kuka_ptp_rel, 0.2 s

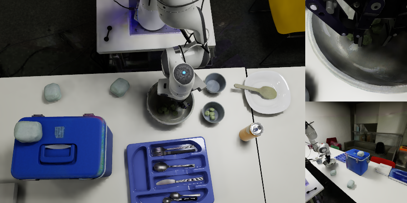R joints 13 16 0 -146 0 163 64, 440 102 51, 0 0 -100, -77 -64 0, 35. Camera 789 0 1248, -28 0 -96, 1 100 -1

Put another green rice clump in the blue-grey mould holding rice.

PTP_REL {A1 0.07, A2 0.62, A3 -0.05, A4 0.12, A5 0.08, A6 0.46, A7 -0.07}
GRIP(35.5)
